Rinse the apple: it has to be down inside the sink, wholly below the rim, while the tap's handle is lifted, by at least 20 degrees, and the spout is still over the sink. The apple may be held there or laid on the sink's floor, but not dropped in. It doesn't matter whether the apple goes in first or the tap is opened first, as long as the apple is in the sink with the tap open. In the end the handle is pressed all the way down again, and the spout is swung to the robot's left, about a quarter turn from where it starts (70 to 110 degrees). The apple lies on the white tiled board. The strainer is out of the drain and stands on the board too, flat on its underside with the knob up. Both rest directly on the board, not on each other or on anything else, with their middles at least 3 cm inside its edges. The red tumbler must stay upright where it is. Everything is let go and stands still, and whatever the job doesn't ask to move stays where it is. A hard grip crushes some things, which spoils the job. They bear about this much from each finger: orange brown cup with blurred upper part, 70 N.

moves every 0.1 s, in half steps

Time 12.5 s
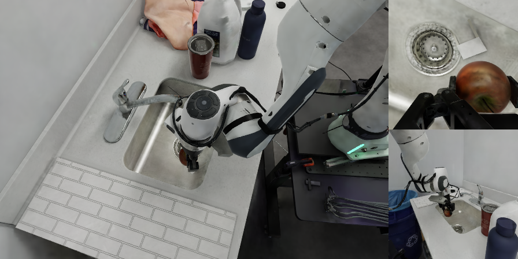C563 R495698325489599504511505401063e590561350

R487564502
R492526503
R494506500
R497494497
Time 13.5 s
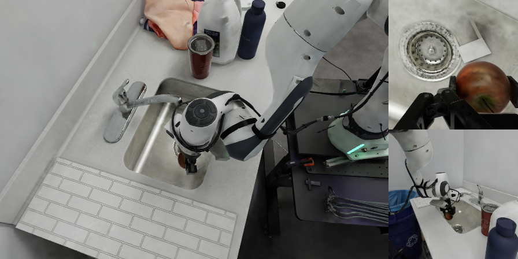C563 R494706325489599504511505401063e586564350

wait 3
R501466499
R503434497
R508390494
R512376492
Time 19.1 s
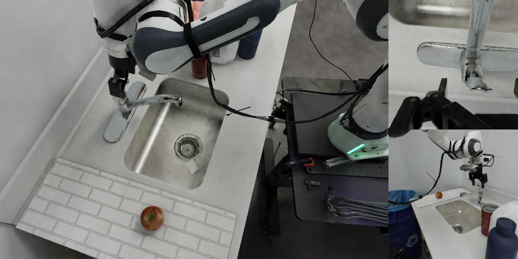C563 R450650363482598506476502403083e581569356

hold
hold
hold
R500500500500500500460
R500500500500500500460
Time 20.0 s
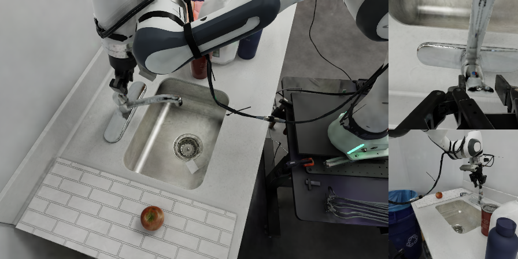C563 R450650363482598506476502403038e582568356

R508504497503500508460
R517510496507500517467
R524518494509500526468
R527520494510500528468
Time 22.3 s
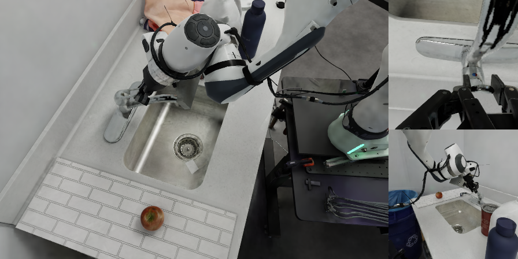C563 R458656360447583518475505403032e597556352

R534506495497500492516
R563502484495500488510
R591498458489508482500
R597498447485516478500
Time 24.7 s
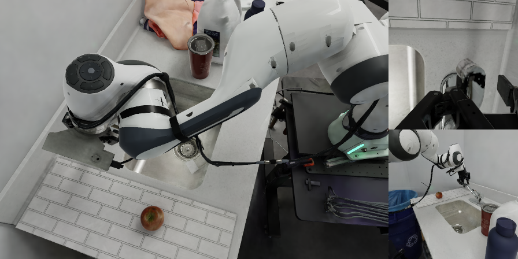C563 R430658323465593512410463522048e571584336

hold
R500466500
R500432500
R546428514497500495500
R590454529494502486500
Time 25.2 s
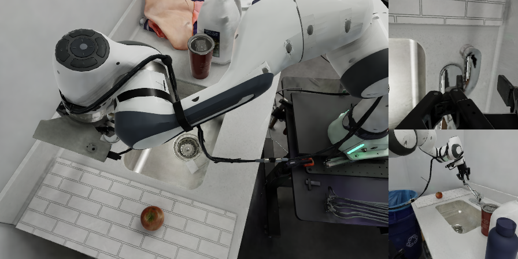C563 R433647324466593512409464523048e573580337

R623498539492504482500
R627514538492504482500
R630526535492502482500
R628522536492502482500
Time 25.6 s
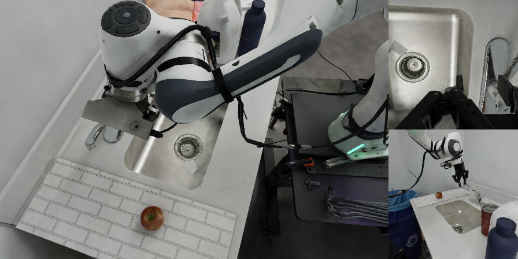C563 R459648333480598507406479527048e589562342

R624526538490504481500
R623536537490504478500
R607568533492504482500
R591588530493502483500
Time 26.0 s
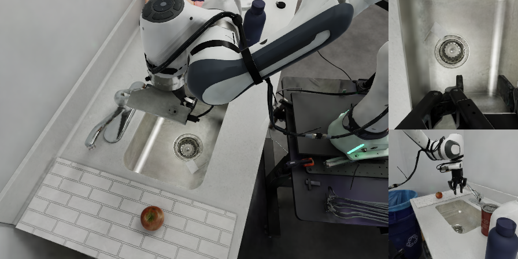C563 R487659342497600501405497531048e600554346

R558616519494500489500
R531624514497500492500
R510632509497500495500
R507632504497500492500
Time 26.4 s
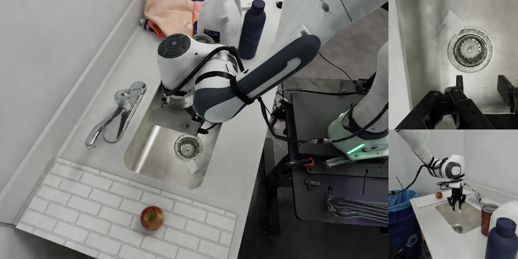C563 R494685345505600499405505532048e593558347

R502620504497500495500
R501612501
R498604496
R501604496
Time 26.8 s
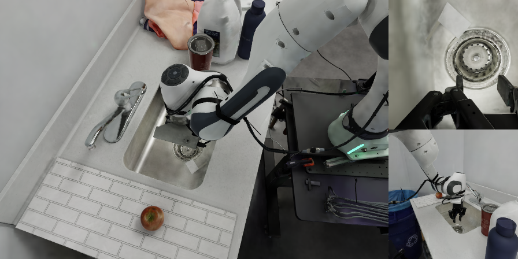C563 R495709346507600498405507532048e582568346

R500586497
R498568496
R497528495
R498506496
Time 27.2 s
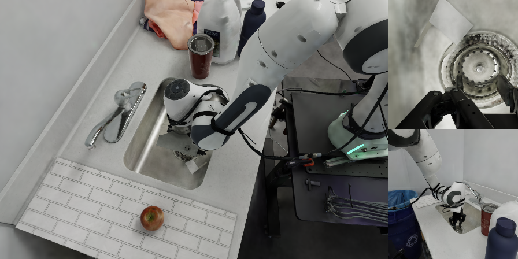C563 R495721346506600498405506532048e576575345

R500496497
hold
R501502496
hold
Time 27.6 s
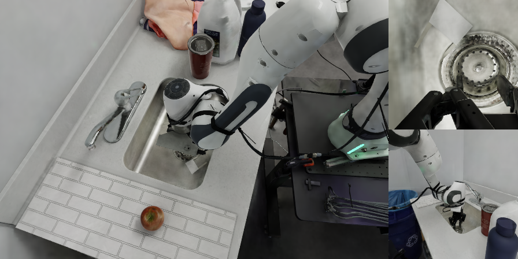C563 R495720346506600498405506532048e576575345

hold
hold
hold
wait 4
R499518501499500499476
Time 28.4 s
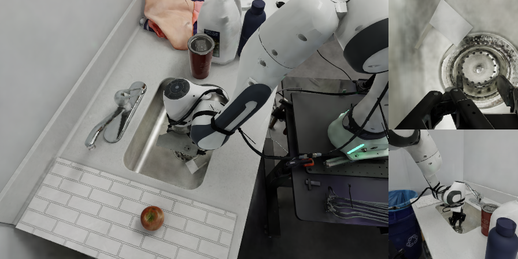C563 R495721346506600498405507532046e575575345

R497538500499500499476
R497546500500500500479
R496538499501500501489
R497526497
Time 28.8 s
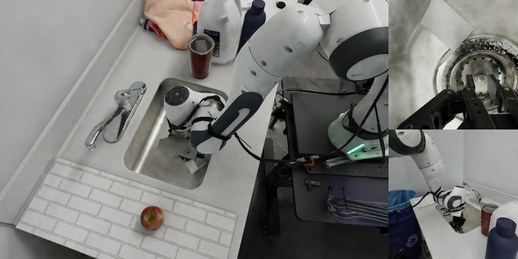C563 R495729346507600498405507531023e572580345

R499528499
R499518499
R500506500
hold
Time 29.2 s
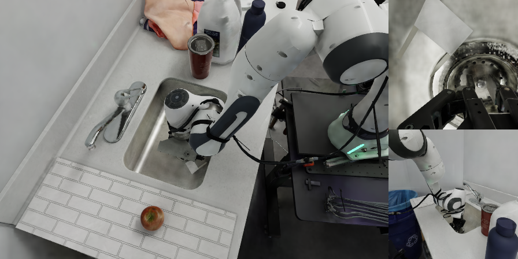C563 R494732346506600498405507532023e571582345

hold
hold
R500500500500500500476
R500498500500500500476
R501498501500500500479
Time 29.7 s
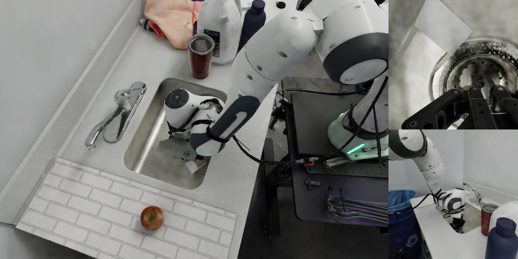C563 R494732346506600498405507532011e571582345

R501498501500500500488
R500476500500500500489
R500452500500500500489
R501428499
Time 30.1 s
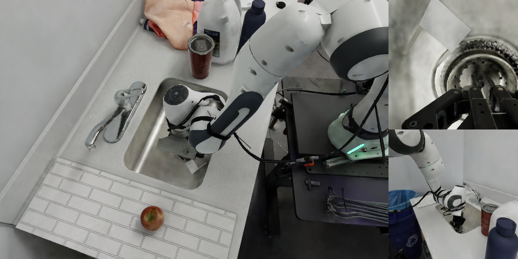C563 R494726346506600497405507532011e573578345

R503424500
R503406500
R503386503
R504370501
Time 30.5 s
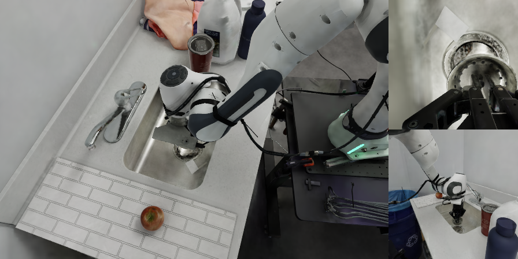C563 R494704345506600497405507532011e583567345

R506372502
R504378496
R504378490
R506394454501496499490
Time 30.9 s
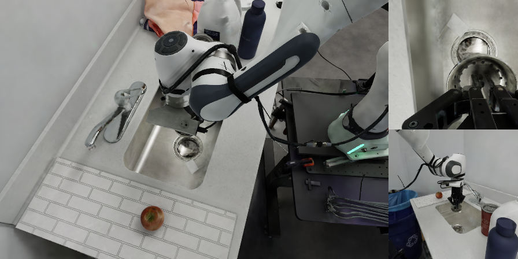C563 R494678343506600497405507531011e595557346

R510412426501490499490
R511454392501486499490
R512480385503486500490
R511500382503486500490
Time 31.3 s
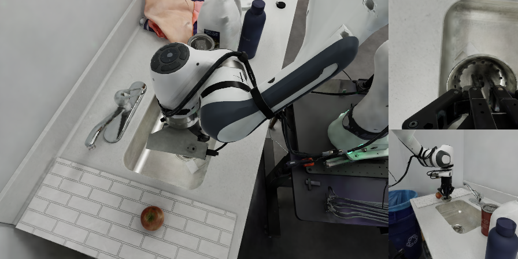C563 R498668320508600498402508520011e600554341

R510502380501486501490
R507500381501486501490
R509502382501486501490
R508502379501486501490
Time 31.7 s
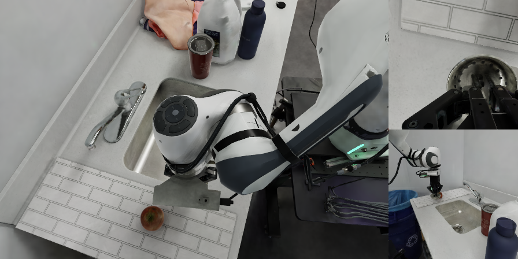C563 R500669293507600498401507509011e598557334

R507500381500486500490
R507500386501488499490
R506502391503488500490
R502520419501490501490
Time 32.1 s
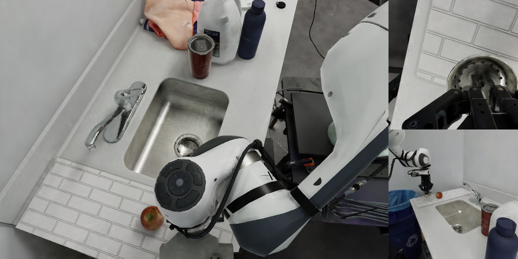C563 R503670269507600499400507499011e595561327

R500538446
R494546486
R494542495
R497532500
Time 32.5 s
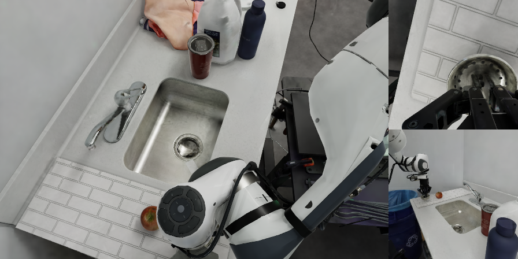C563 R503678264508600499400508498011e591565323

R497528500
R496516502
R496504502
R496496502
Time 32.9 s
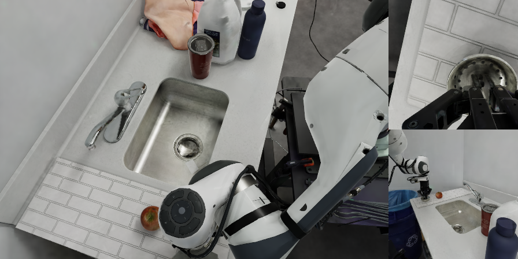C563 R503682264508600499400508498011e590566323

R497496500
hold
hold
hold
